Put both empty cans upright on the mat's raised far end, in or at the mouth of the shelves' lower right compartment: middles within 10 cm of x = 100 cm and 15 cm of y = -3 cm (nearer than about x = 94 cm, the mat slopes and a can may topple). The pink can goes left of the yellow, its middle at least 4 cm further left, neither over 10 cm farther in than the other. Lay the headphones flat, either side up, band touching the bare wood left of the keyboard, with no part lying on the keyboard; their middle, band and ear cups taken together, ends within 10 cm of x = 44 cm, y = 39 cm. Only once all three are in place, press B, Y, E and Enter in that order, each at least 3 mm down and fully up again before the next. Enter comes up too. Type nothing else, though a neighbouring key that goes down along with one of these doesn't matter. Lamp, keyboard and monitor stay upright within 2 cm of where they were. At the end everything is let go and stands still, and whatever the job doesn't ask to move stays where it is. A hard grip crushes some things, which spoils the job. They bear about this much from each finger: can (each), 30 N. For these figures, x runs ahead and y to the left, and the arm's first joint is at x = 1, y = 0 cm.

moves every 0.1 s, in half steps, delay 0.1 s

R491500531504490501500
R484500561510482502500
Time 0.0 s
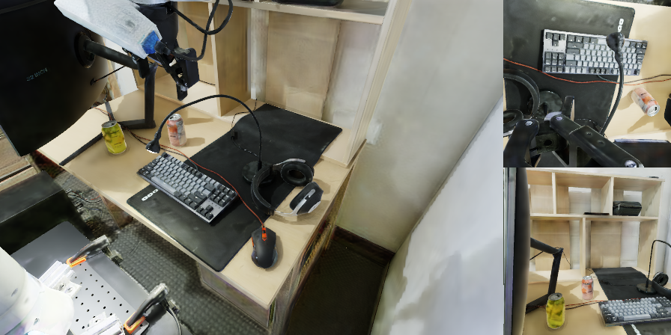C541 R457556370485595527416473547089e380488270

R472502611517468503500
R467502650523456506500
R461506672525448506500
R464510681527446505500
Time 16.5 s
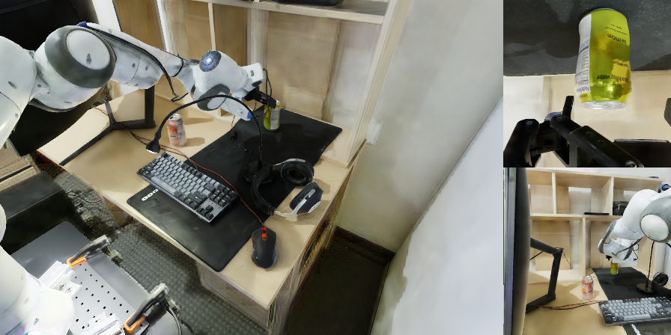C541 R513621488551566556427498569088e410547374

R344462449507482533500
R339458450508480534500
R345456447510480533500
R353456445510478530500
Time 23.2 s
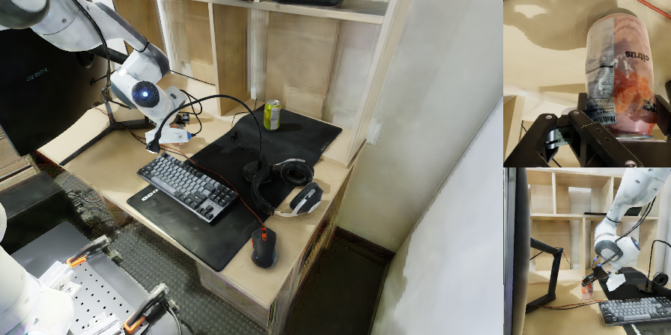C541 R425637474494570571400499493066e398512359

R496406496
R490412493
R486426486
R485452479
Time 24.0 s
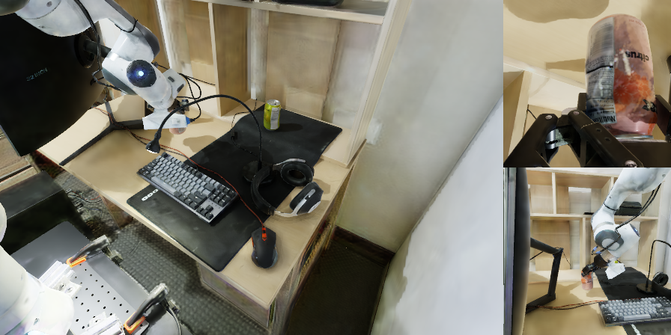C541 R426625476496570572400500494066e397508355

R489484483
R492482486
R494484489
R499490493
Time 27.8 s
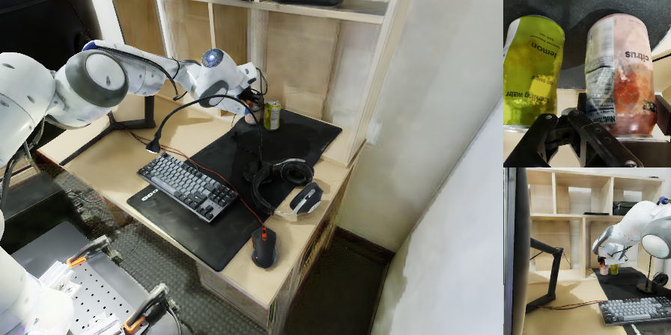C541 R503630504537572559416500554066e414561375

R510506524504500496500
R507500518
R504500513
R501500510
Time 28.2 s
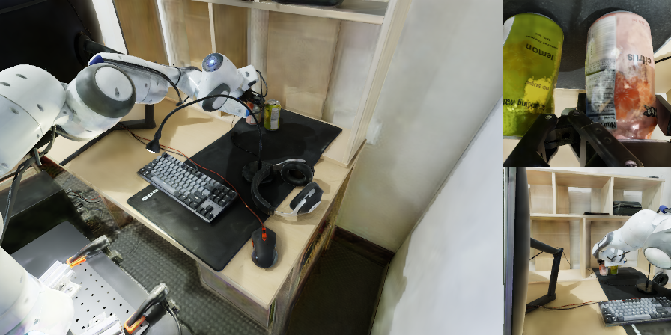C541 R504632506539570560416500554067e416567374

R501500507
R501500507
R501500504
R501500504
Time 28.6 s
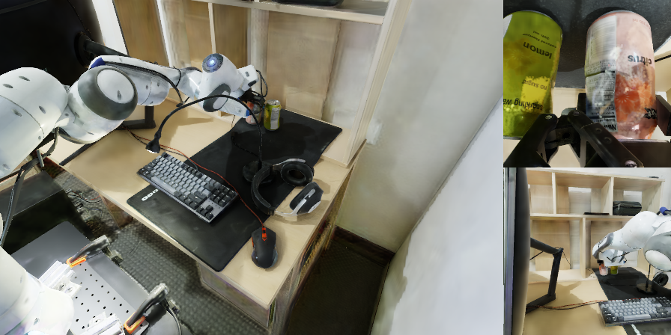C541 R504632507539570560416500554067e417568374

hold
hold
hold
hold
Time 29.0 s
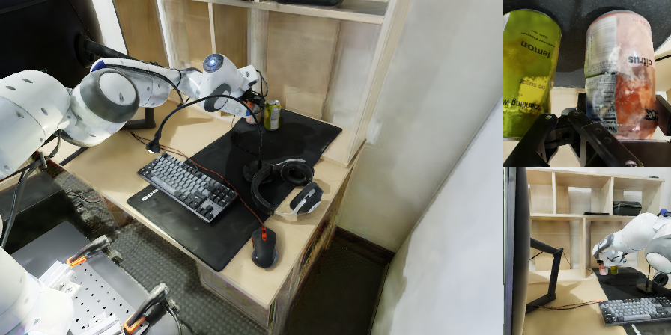C541 R504632507539570560416500554067e418569374

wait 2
R501492499501502499500
R501486499506504497500
R503482500507506496500
R503478500509508494500
R503482500510510493500
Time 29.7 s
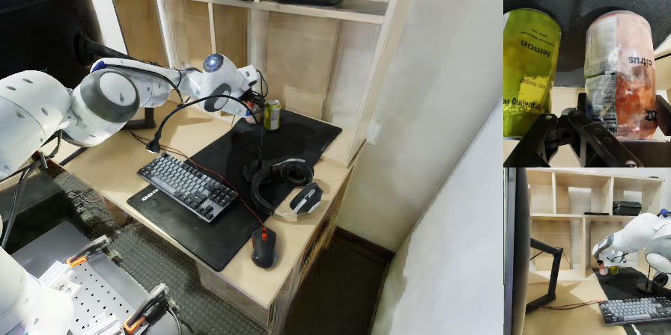C541 R505632507539569560416500555067e418569374

R501486499511510492500
R503490497511510489500
R504494496511510489500
R503496494510510490500
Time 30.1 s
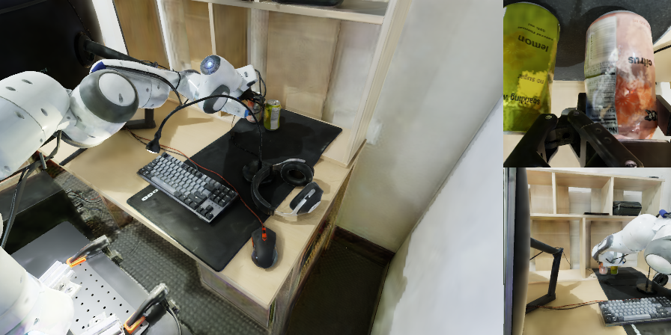C541 R505631508543565562418499558067e417570374

R503498494509508492500
R503500494507508493500
R503502494506506494500
R503500497504504493500
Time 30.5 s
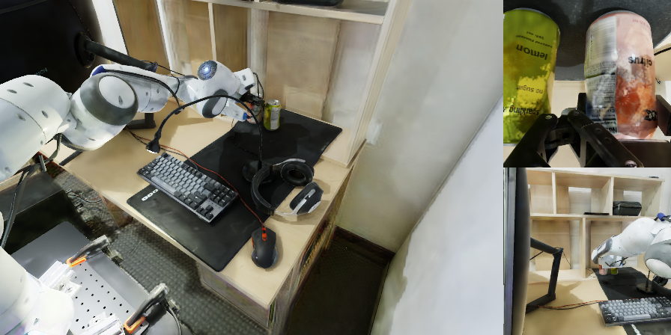C541 R505632508545564562420499559067e416572374

R503500497503504494500
R501500499503502494500
R501500499504502496500
hold
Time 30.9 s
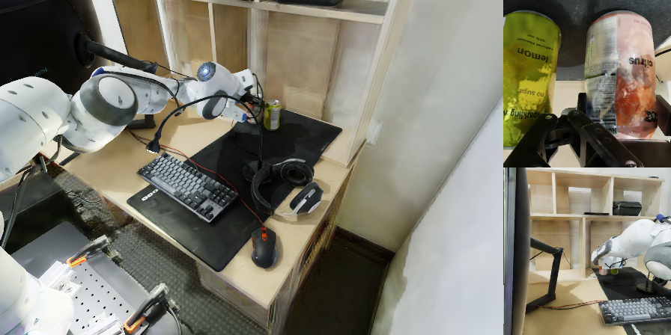C541 R505633508547563562420500560067e416573374

hold
hold
hold
hold
hold
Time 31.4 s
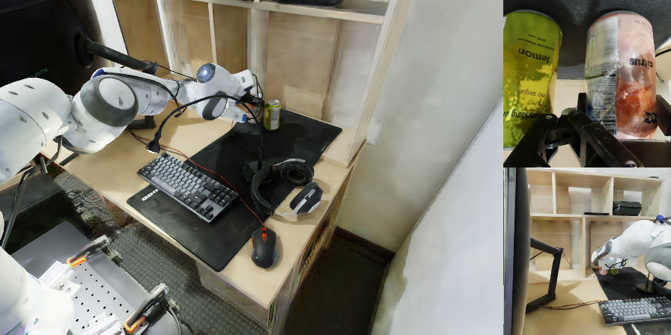C541 R506633508547562563420500560067e416573374

hold
hold
hold
hold
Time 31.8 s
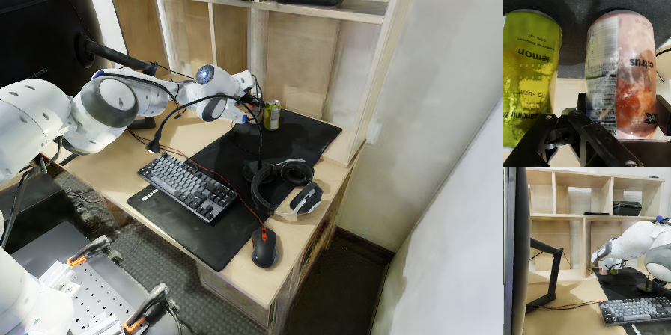C541 R506633508548561563420500561067e416574374

R497498497500500500510
R497498497500500500510
R497498497499500499507
R499496499
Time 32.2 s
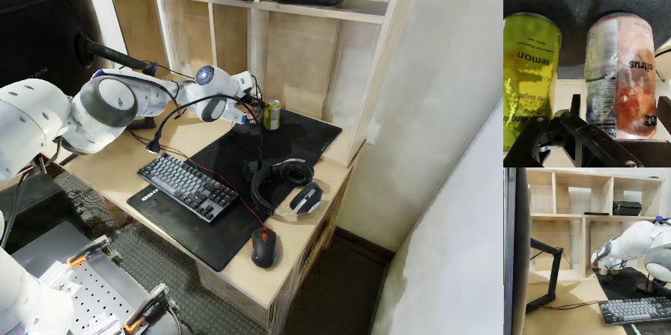C541 R505633507548561563421500561077e415574374

R501494499
R504492499
R494480486
R483468474
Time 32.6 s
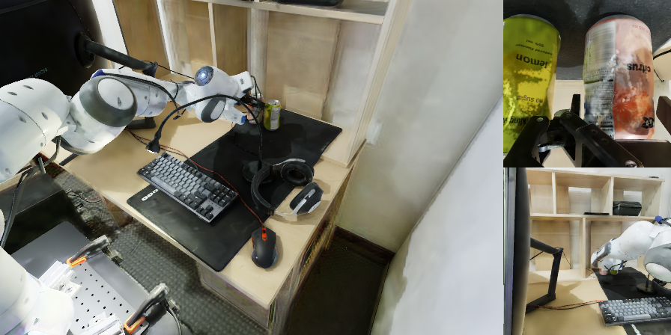C541 R505633507549561563421500561077e414573374

R468456459
R451448447
R450436429490496507479
R453426412483492508479
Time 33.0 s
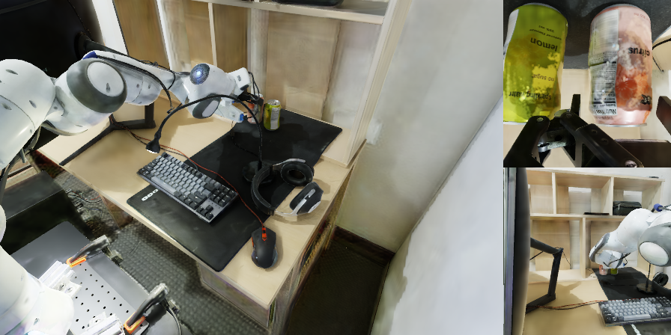C541 R503627503550558564421501561075e410561376

R477408394473484512482
R497392380464480515492
R514384366457474519500
R526378355452470519500
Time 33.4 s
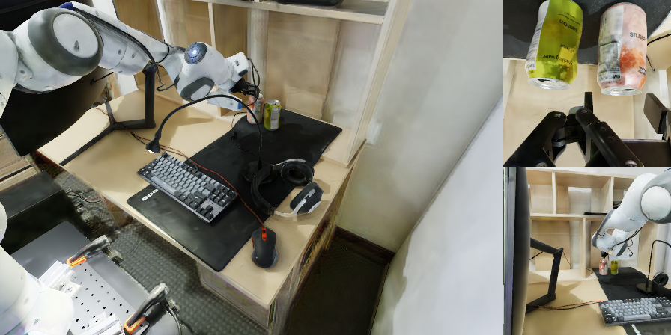C541 R501611491542568560416506553055e407535371

R536388342452470519500
R540400335455470519500
R544422334460472517500
R554438335464472515500
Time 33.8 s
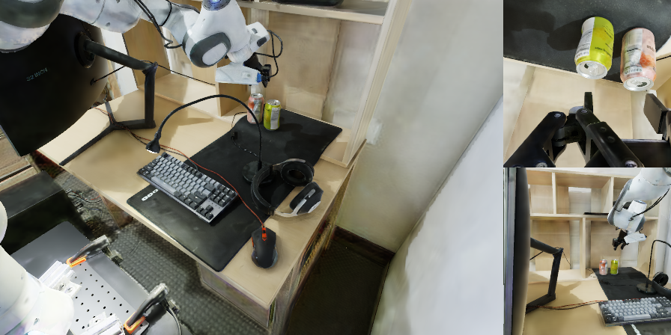C541 R507596473529582550409509540055e408517361

R558458345472476511500
R561470354476478510500
R556480372482482507500
R552486387484486507500
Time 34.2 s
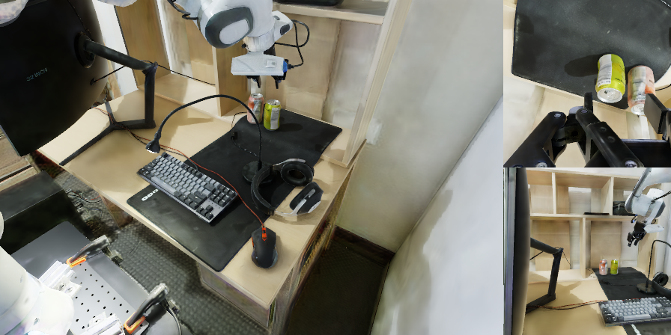C541 R516589449517590541403507525055e413507350

R545490406489490506500
R542490420490492504500
R543496410490488504500
R546498399489486506500
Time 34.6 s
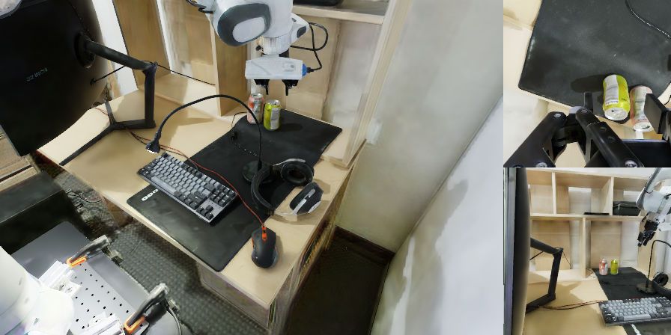C541 R520589438513591539402506520055e416504346

R547512368486478506500
R544524342486472506500
R524542331486464506500
R503556329486458506500
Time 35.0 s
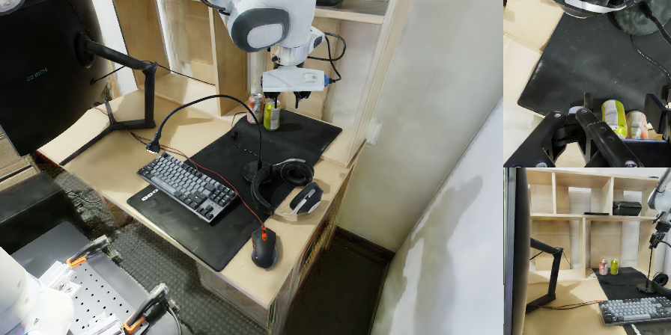C541 R526593421507594534400504507055e420503342

R476570341487452504500
R459578352489448503500
R445580369490448501500
R442580381490450501500
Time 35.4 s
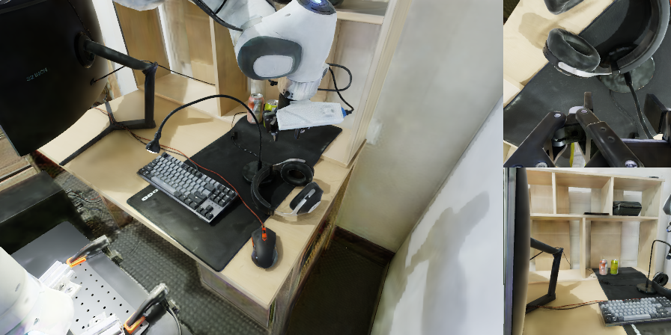C541 R521608396495596528402501478055e422500335

R447570398493456499500
R456562412494462497500
R467550426496470496500
R475540435497474494500
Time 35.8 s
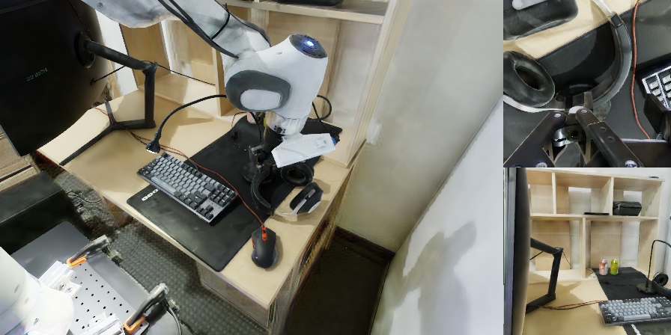C541 R511620384487596523409498458055e422498333

R489526446497480494500
R498516455497486494500
R510502468497494494500
R519494476497498494500
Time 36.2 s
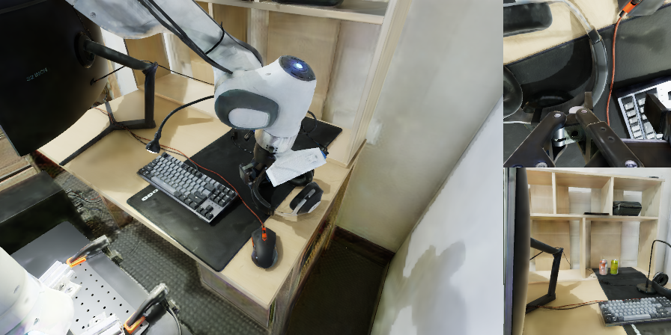C541 R504627378485597521415498447055e422497331

R524488482
R528484483
R530484485499504496500
R531486483499504496500
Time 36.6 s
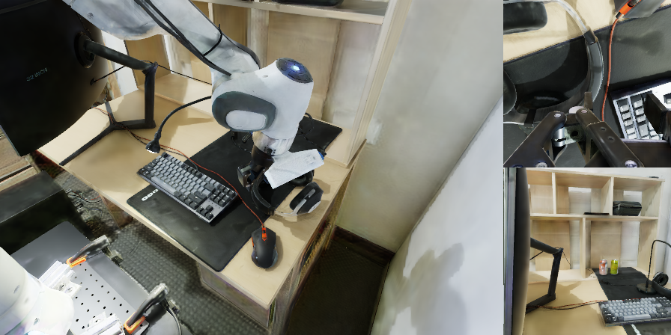C541 R504627377485597520416498446055e422497331

R526488486
R520492492
R511494500
R506498506
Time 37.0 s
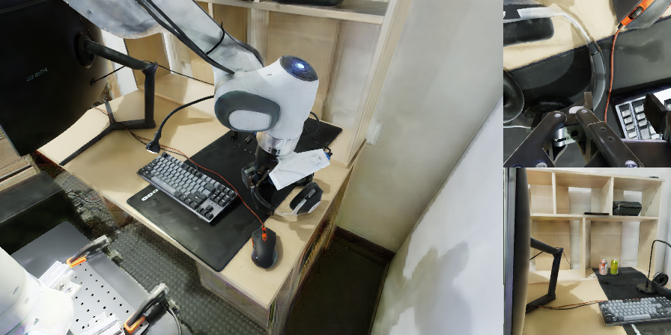C541 R507626375487597520415500447055e422496329

R501502507
R501504504
R501504501
R501504499
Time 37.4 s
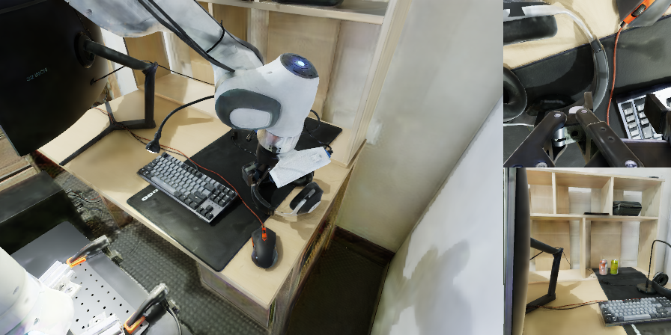C541 R507625376487597521415500447055e422496329

R503504497
R503504497
R501504499
R501504499
R501504499
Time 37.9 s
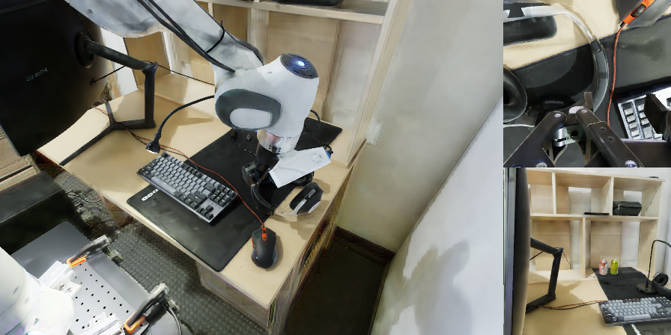C541 R507625376487597520415500448055e422496329

hold
hold
hold
hold
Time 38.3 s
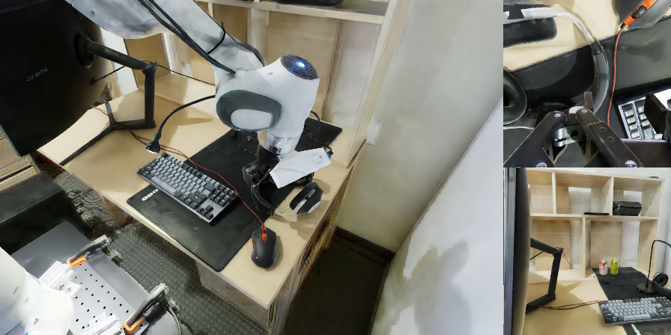C541 R508626376487597520415499448055e423497330

hold
R497526506
R493554513
R490582521
R491602528
R495604530
R498596527504498496500
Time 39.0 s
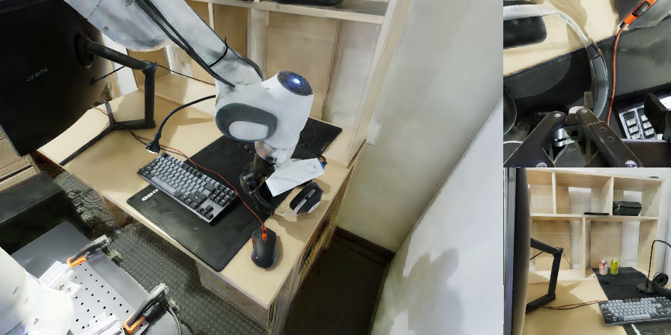C541 R505636377485597519414497449055e425500335

R504580524504498496500
R507564521506498494500
R510546518506498494500
R508534517506498494500
